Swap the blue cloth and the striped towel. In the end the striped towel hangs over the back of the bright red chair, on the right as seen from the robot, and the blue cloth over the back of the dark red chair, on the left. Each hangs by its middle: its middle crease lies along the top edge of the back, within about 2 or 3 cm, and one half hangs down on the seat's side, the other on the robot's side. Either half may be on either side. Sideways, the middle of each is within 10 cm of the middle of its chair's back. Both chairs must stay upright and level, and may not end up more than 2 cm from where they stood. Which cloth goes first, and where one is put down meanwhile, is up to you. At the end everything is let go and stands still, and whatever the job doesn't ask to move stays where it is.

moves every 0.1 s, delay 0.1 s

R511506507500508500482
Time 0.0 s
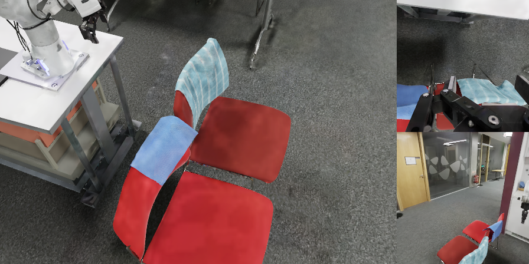C553 R419675486506596527523473594088e311580522

R522513515500516500482
R533518522500522500485
R538522526500525500494
R540523527500526500500
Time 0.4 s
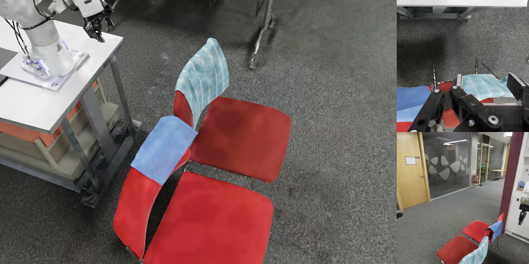C553 R424678489510596525536473589070e314579522

R540523526500527500500
R540523526501528500500
R539522525501528500500
R539522525501528500500
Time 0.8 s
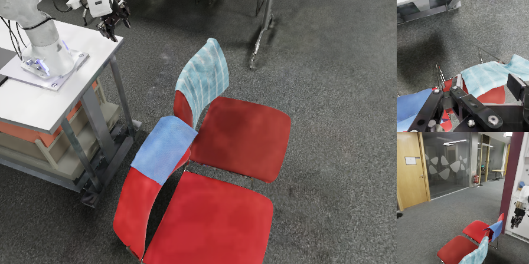C553 R435684497516596521557473577070e321576521

R540523525501528500500
R540523525501528500500
R540523526501528500500
R542523526501527500500
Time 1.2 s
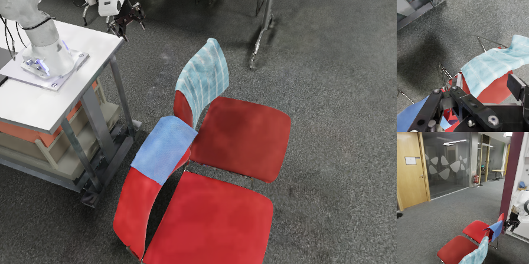C553 R445691505522596516576473559070e331572520

R544522527502527499500
R546522527502528499500
R546522527502528500500
R546523526502528500500
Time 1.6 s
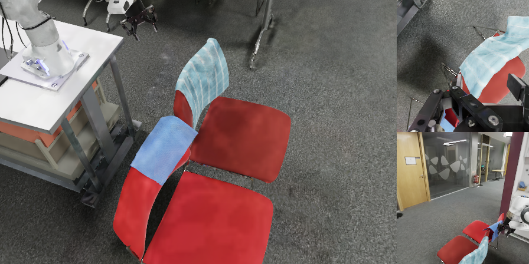C553 R456697513526596509589472537070e344570520

R546523523502528500500
R546523522502527500500
R547523522502527499500
R544521521502525499500
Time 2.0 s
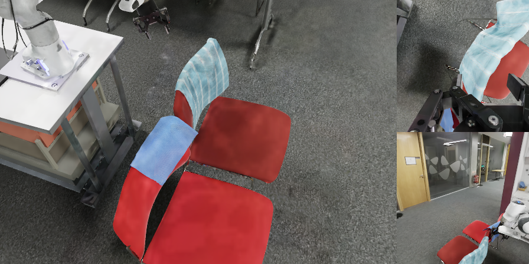C553 R466703520528596501595472512070e360570520

R537517517503521499500
R536516518504521499500
R531512514503517499500
R534514517503519499500
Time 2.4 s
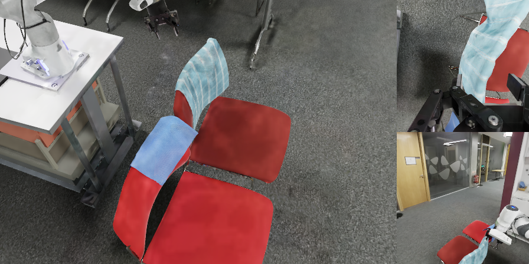C553 R475708526528596496596471493070e373572515

R537517517502522500500
R538519518501524500500
R538519519500522501500
R534518517500519501500
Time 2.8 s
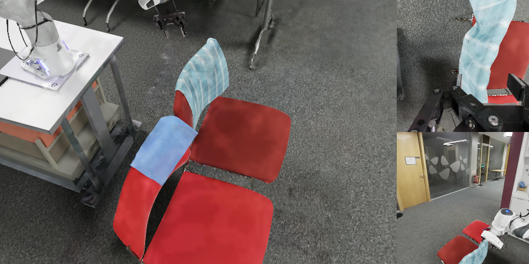C553 R482712531528596492592471473070e383575510

R526512510499514500500
R523510506499512500500
R520508504499510500500
R519506503498509500500e515508518
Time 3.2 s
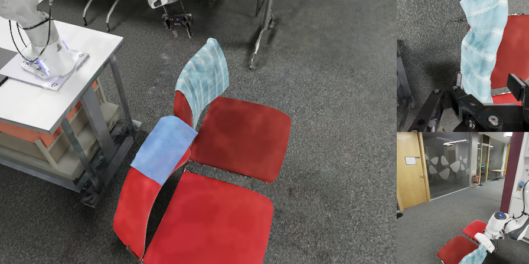C553 R489716536526596490587472460070e392580509

R517505504498508500500e512507523
R514504506499508500500
R512503507499508500500
R512503505499508500500
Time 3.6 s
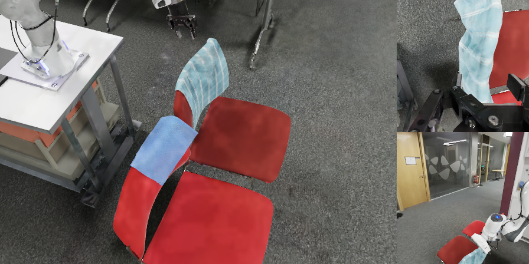C553 R492718537526596487585471455070e395581514

R512503504499508500500
R510502504500506500500
R507501503500505500500
R506500501500503500500
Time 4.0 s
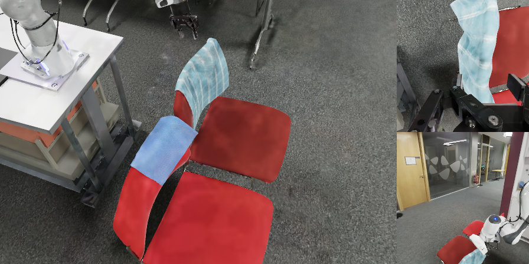C553 R494719538525596485582471451070e396582518

R505499499
R505499500
R504499501
R503499501
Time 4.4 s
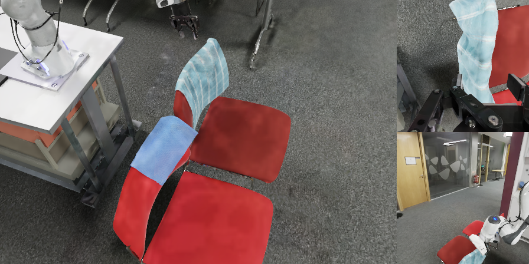C553 R495719538525596485582470450070e396583519

R502499501
hold
hold
hold
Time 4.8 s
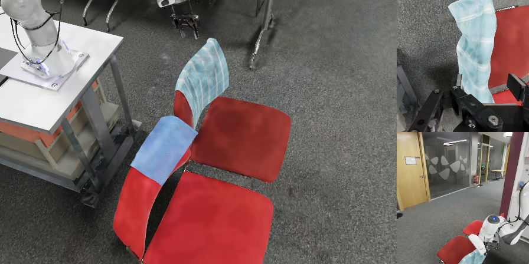C553 R496719539525596485581470449070e397583520

hold
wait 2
R507513496
R514525492
R516528492
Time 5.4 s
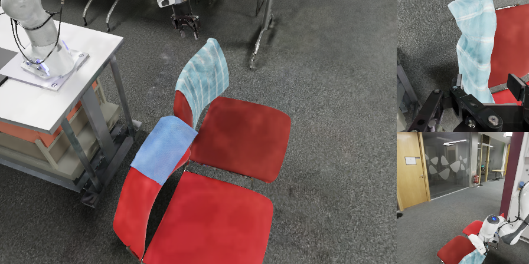C553 R496720538525596484581471449070e398584520

R520535492
R522537494e529526516
R521532495e524524519
R518530497
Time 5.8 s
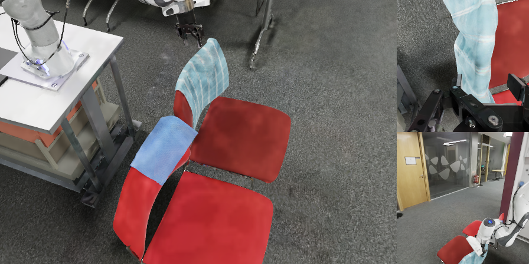C553 R500729534523596483580471447070e404589522

R516525500501497498500
R514521499501497498500
R511515499501497499500e509513514
R509512499502497499500e507511516
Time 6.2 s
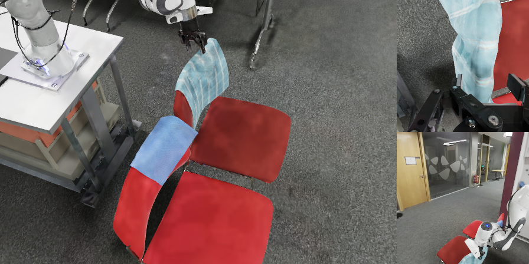C553 R503737533523596483580471447070e409594526

R508511500501497498500
R507510501501496498500
R507511500501496498500
R507511498501497498500e505510511
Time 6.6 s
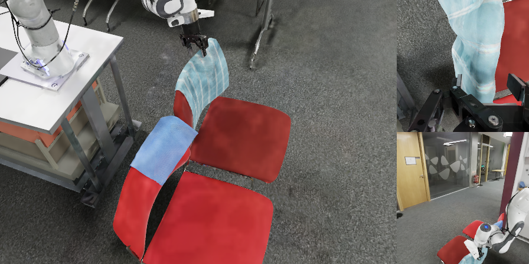C553 R504740534523596483580472447070e410597531

R508510497501497498500e505510512
R507509498501497498500
R506506500500496498500
R505503499500496498500
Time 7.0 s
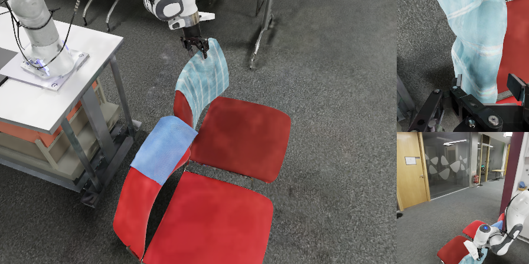C553 R504742533523596483580472446070e411599533

R505501498500497498500
R504500499501497498500
R504500499501497498500
R502501499
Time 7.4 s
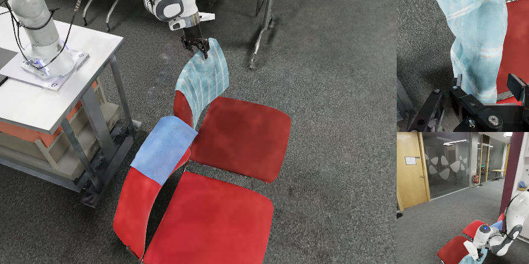C553 R505743533524596483580471447070e412600534

hold
hold
hold
R498500500
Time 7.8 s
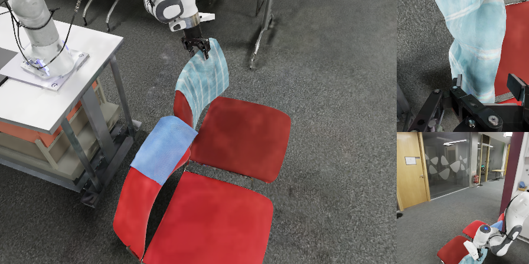C553 R506743533525595484581470449070e412601534

R498499500
R498499500
R498499500
R498499500
R498499500
R499499501
R499498501
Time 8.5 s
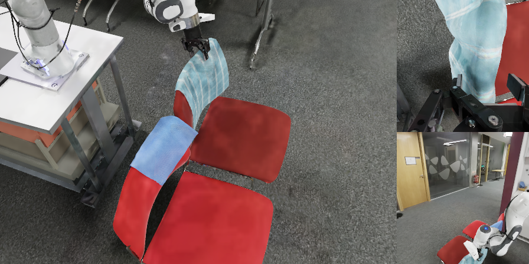C553 R506743533525595484581470449070e412601534

R499498501
R499498501
R499498501
R499498501
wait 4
R500500499500500501460
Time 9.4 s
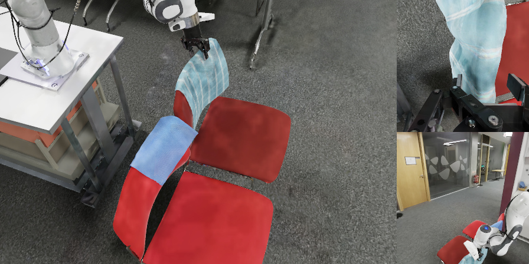C553 R506743533525596484581470449070e412600534

R500500499500500501460
R500500499500500501460
R500500499499500500460
R500500500499500500460
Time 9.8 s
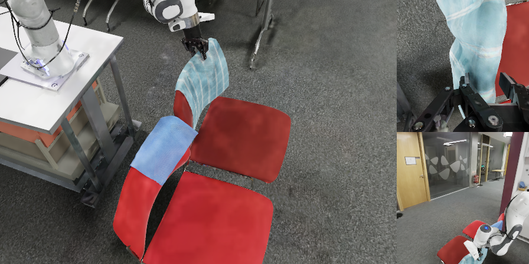C553 R506743533525596485581471449045e412600533

R500500500499500500460
R500501500499500500461
R500501500499500500462
R500501500499500500462
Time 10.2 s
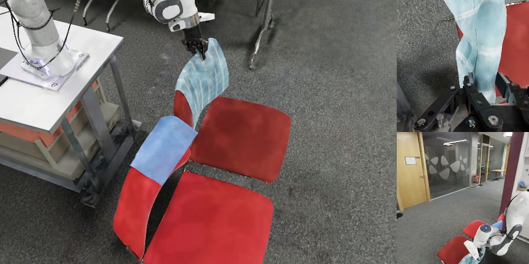C553 R506743533525596485581471449039e412600533

hold
hold
hold
hold
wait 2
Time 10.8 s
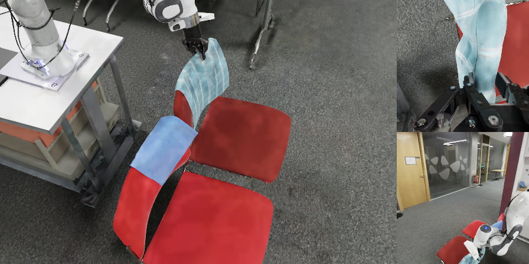C553 R506743533525595484581470449038e412600534

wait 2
R500498501
R499495501
R499492502
R499490502
R499487502
R498484503e490491505
R500484505501501500490e490491508
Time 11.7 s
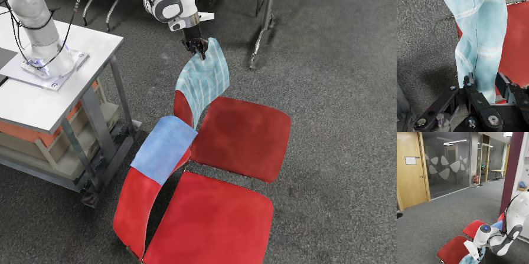C553 R506742533525595484581470449038e411600535

R501484508501502500490
R502486510
R504487511502502500490
R506487512502502500490
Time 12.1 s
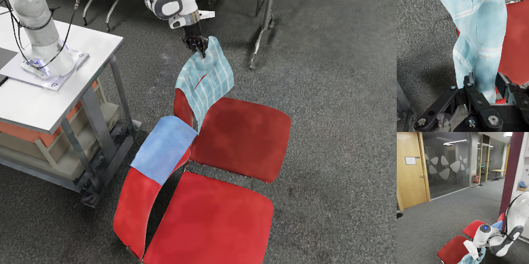C553 R506741533525595482580470448038e410599537

R507487514502503500490
R508486516502503500490
R508486516502503499490
R510488517503503499490e495500511
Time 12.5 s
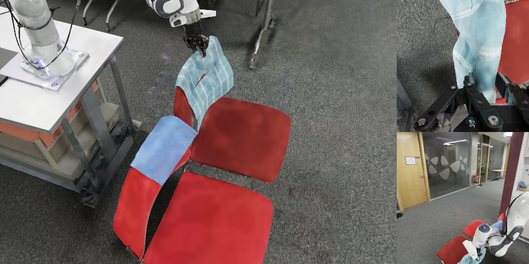C553 R506740534523595481580470448038e410599538

R511489519503504499490e495501513
R513490521503503499490
R515491522502503498490
R516492521502502498490
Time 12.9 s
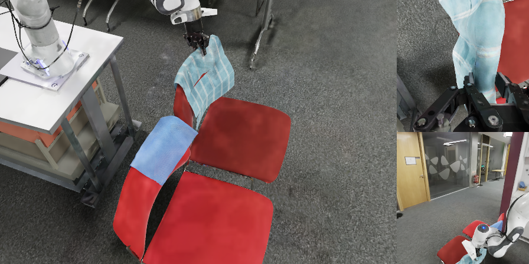C553 R507738536522596481578471445038e409600541

R516494520503503498490
R517495521503504498490
R517496522503504498490e501509512
R518496523503504497490e501510514
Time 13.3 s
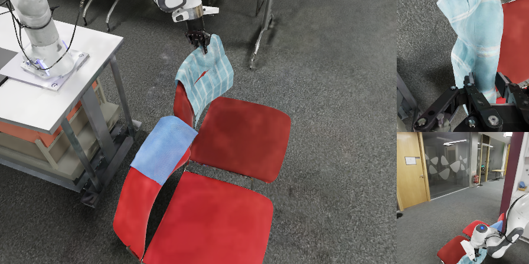C553 R508738537521596480578471444037e408600542

R519496524503503497490
R520496524503502497490
R520496523503503497490
R500500500500500500490
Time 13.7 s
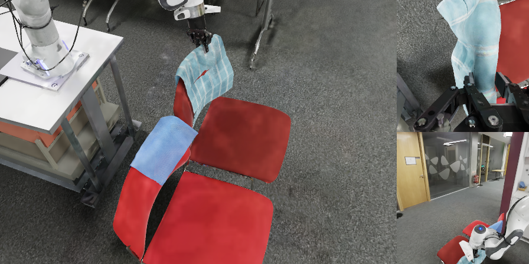C553 R509738540521596479576471442037e408602545

R500500500
hold
hold
hold
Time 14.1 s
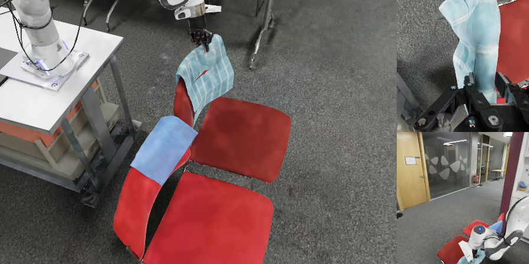C553 R510738540521596479576471442037e408602546

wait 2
R502499501
R504499503502501499490
R506498505
R508497508503501498490
R510497510503501498490
R512496512503501498490e501504505
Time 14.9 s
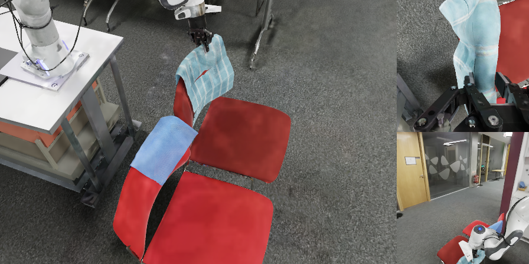C553 R510737540521596479576471441037e408602546

R514496514504501497490e501505506
R514496515503500497490
R516496517503501497490
R518496519502501497490
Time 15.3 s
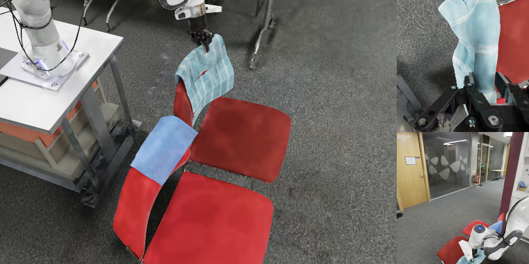C553 R510737540520596480575472440037e408602547

R520496521502502497490
R521496522502502498490
R522495523502503497490
R523495523502503497490
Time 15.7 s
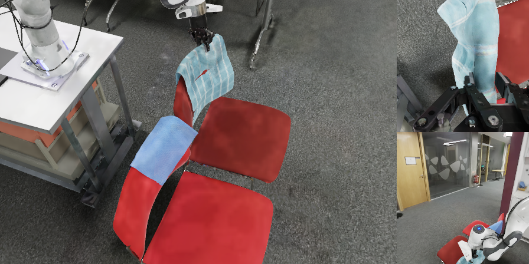C553 R511737541520596480575472440037e408603548

R524495524502504497490
R523495523503504497490e503514513
R524495524503504496490e503515514
R525495524502503496490
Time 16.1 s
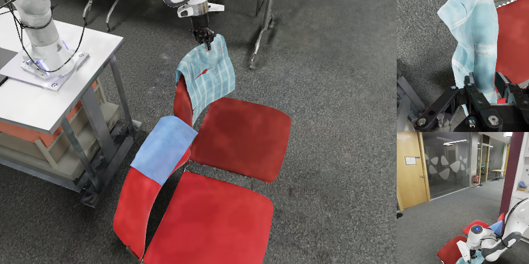C553 R512737543519596479573473437037e408605549

R526495524502502496490
R527495525502502496490
R527495524502503496490
R526495522502503496490
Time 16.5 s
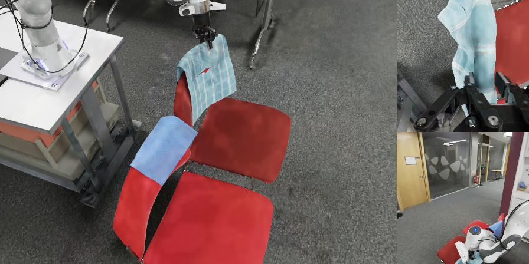C553 R514737546519596479572472437037e408607552

R526496521502504496490
R524496518502504496490e503516512
R522496516502503497490e503515511
R520496513501502497490
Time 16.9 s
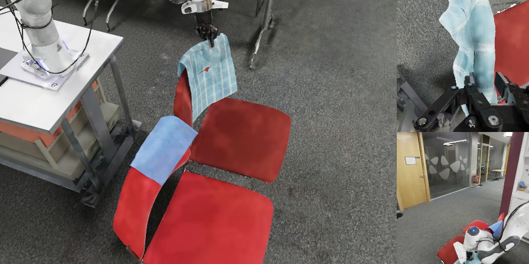C553 R516737548518596479570472435036e408609553

R519496512501501497490
R518496510501500497490
R517496509501500497490
R516496507501500497490
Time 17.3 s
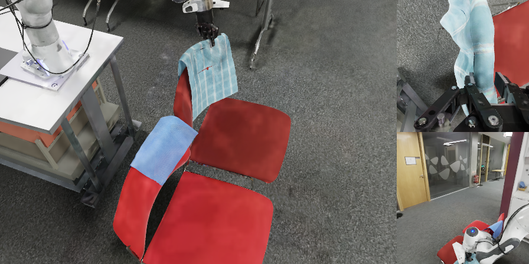C553 R517737550519596479570472434036e408610555

R514496505
R513496504
R512496502
R510496502
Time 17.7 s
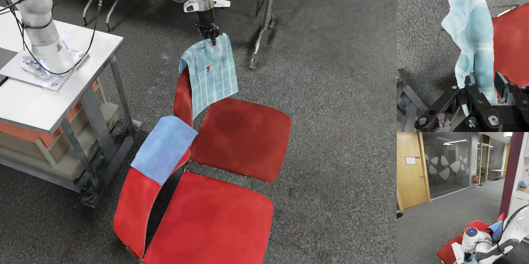C553 R518737551519596480569472434035e408611555

R510496501
R509496501
R509496500
R508496500
R508496500
R508496500500500498536
R508496500500500498536
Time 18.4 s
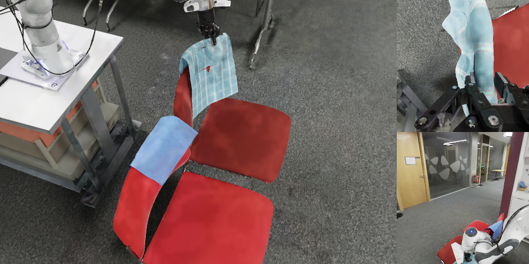C553 R518737552519596480569472434034e408611556

R508496500500500498536
R505499497500500499528
R499504495500500500519
R496506495500501501511
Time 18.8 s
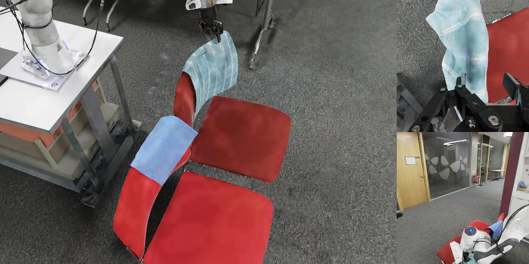C553 R522735553522596480569471434063e409612556

R496506496
R497504498
R497501500
R498500501
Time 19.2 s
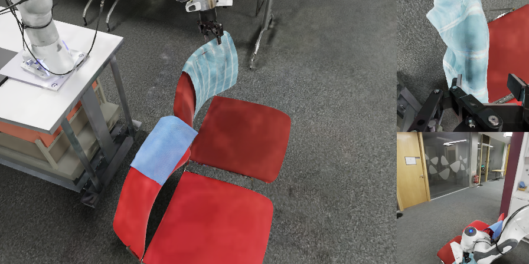C553 R521736551521596480569471434070e409612556

R498499502
R498499502
R498499501
R498499501
R498498500
R498498500
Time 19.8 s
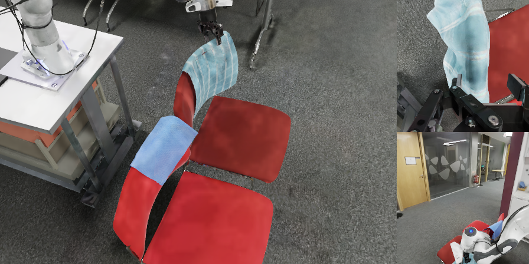C553 R521737552521596480569471433070e409612555

R498498500
R498498500
R498498500
R498499500
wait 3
